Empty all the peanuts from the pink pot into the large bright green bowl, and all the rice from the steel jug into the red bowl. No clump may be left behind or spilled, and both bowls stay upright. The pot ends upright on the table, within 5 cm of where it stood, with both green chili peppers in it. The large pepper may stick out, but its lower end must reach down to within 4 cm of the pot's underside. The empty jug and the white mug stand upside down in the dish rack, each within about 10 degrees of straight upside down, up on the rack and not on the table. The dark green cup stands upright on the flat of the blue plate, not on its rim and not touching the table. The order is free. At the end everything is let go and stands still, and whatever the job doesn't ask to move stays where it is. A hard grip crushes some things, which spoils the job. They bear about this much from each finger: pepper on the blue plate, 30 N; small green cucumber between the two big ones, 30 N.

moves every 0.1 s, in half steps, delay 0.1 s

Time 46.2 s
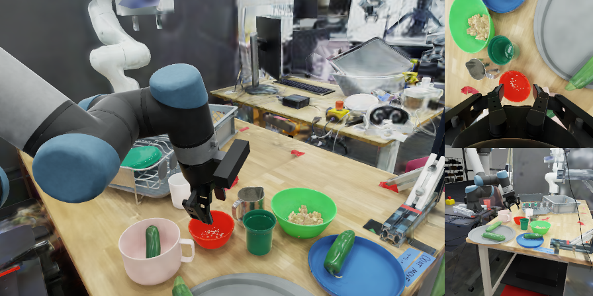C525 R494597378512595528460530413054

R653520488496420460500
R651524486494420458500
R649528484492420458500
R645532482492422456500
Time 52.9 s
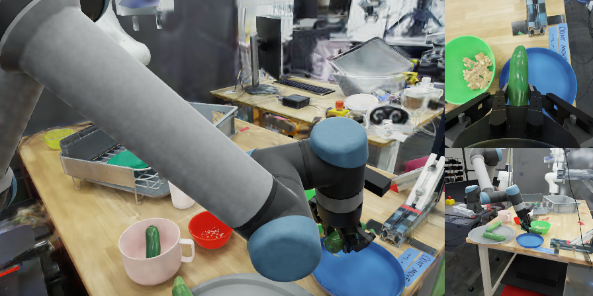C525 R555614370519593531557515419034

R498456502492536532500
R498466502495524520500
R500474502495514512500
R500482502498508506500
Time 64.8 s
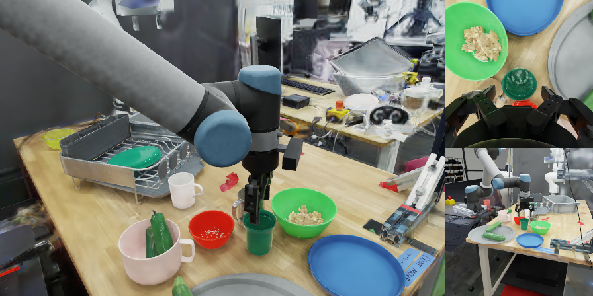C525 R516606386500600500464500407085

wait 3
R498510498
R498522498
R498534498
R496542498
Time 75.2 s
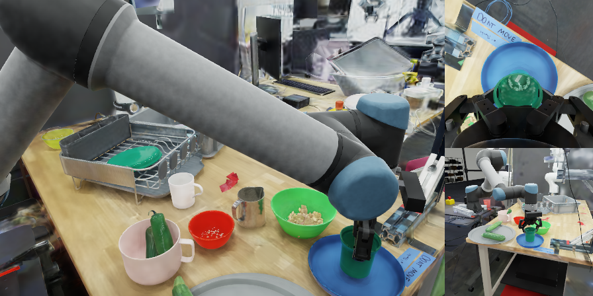C525 R562616365500600500464500407069

R500512500500500500516
R500510500500500500516
R500506500500500500516
hold
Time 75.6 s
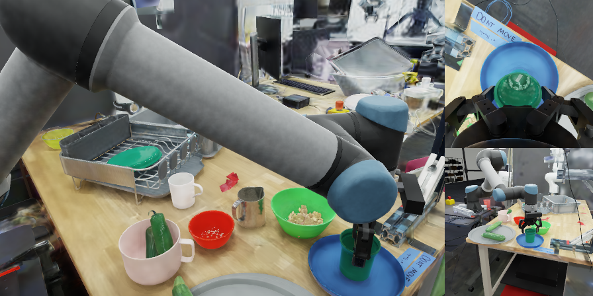C525 R562617365500600500464500407084

R500492500
R500482500
R500470500
R500460500
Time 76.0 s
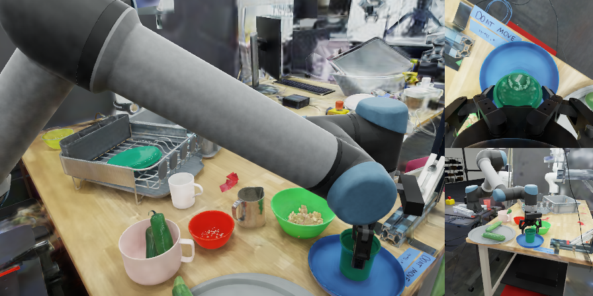C525 R562617365500600500464500407085

R502448500
R502442500
R504438500
R504436500500496496500
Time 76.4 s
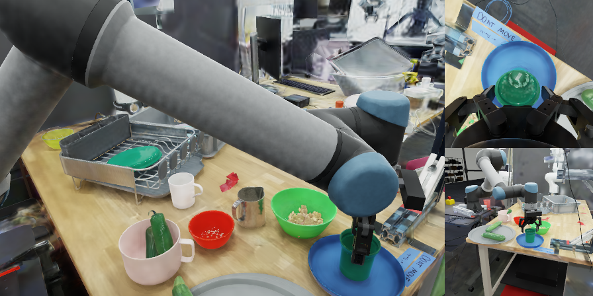C525 R562614365499600500464500407085

R506436500501488490500
R506436500503478484500
R506436500503466476500
R506438500506458470500
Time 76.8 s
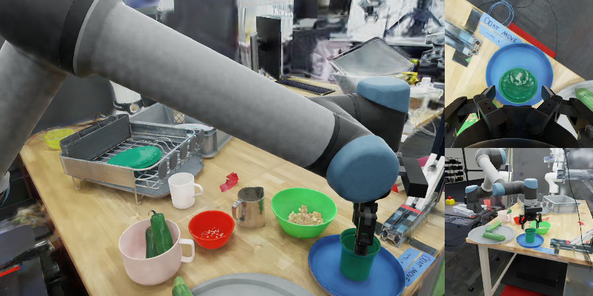C525 R562608365502600501468501405085

R506444498506460470460
R504452498505466474460
R504462498503476480460
R502472498503486486490
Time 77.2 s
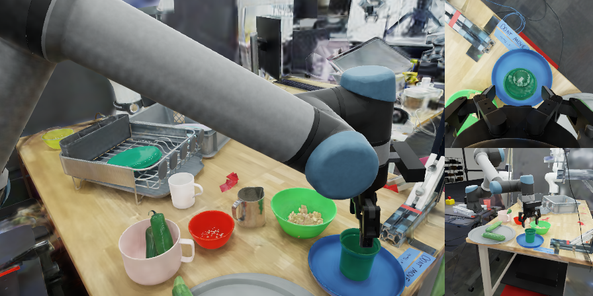C525 R562603365512599504484506401079

R502478496500492492463
R502482496500496496479
R502484496500498496492
R502484496500500498492
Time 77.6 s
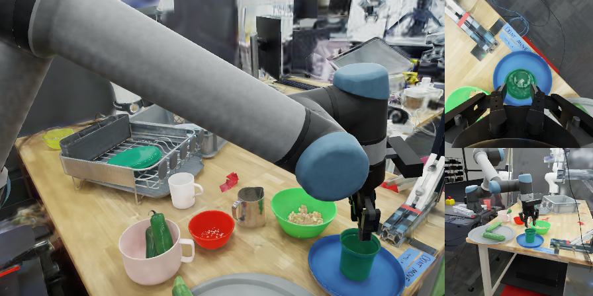C525 R562602365516599505489507401042

R502486496
R502490498
R502494500
hold
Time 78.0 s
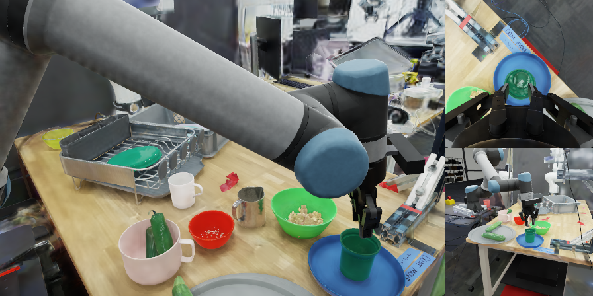C525 R563600365517598505489507401036

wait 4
R498504504500498498500
R487506515502492496500
R472512533505482490500
R451516555507472482500
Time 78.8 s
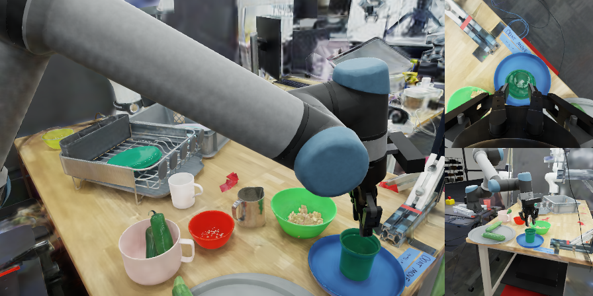C525 R562600365517598505490507401036

R430518576509462476500
R405516595510452468500
R380514608510444462500
R358510615510438458500
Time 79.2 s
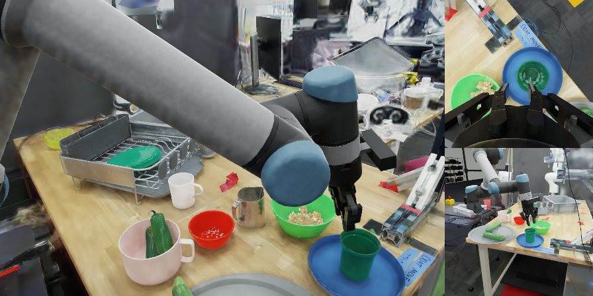C525 R555602373525596512504511401036

R335502617508434454500
R318496614509432452500
R306488610507434452500
R302480600507436452500
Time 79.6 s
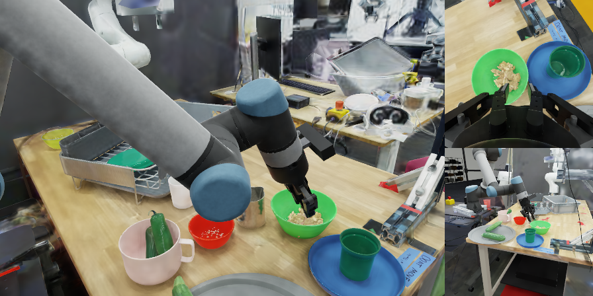C525 R538603387537590524532512406036

R307476588504440454500
R322474573502448458500
R347474558502456466500
R384480542501468474500
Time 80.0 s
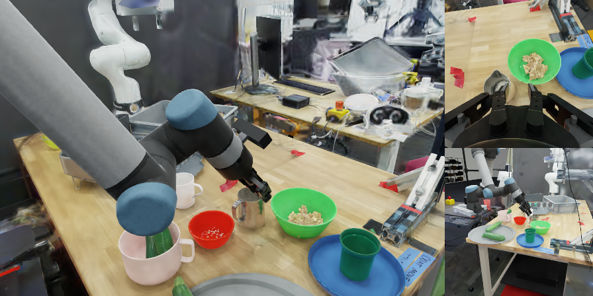C525 R515600398546581536556505417036

R422486526501478484500
R453492516501488490500
R473496509500494494500
R486498505
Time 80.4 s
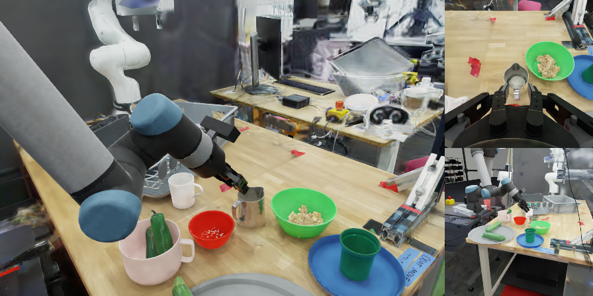C525 R505598401548577541564501423036

R490500503
R492500502
R494500502
hold
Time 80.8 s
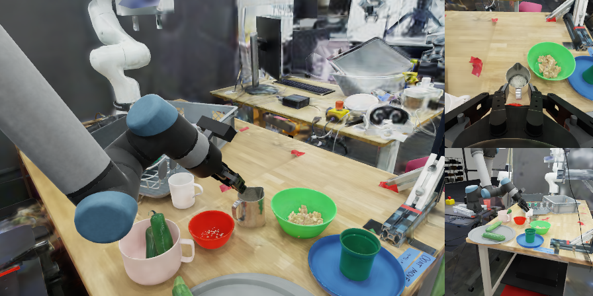C525 R504598402549577542565500424036

hold
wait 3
R502512498500498500500
R502524498
R502536498500496500500
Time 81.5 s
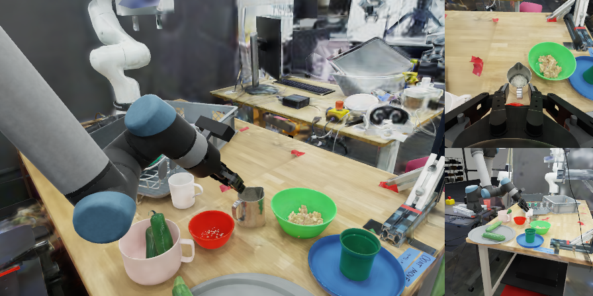C525 R503598402549576542565500424036

R502546496
R502550496500494502500
R502552496
R502554496
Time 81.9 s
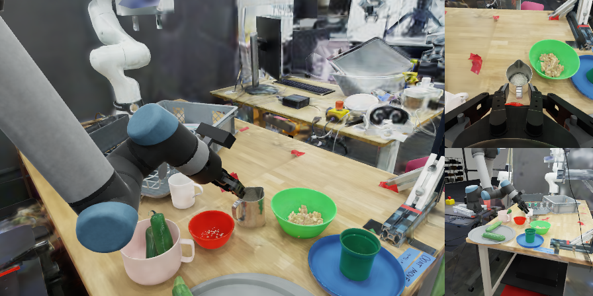C525 R503602402548576543567500426036

R502554496
R502542496
R500540498
R500538498
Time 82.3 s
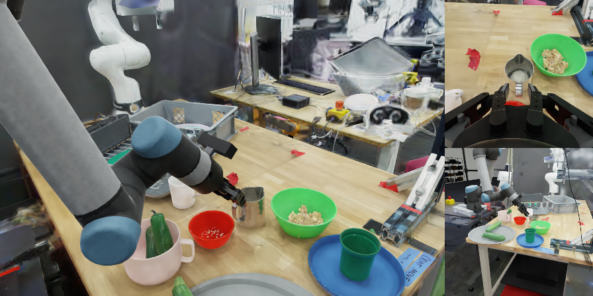C525 R503608402547577544568500427036

R500534498
R500534498
R500532498
R500528498
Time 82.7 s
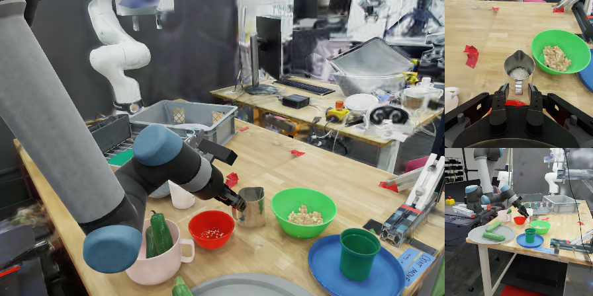C525 R503611402547577544568500427036

R502524498
R502520498
R502514498
R502510498
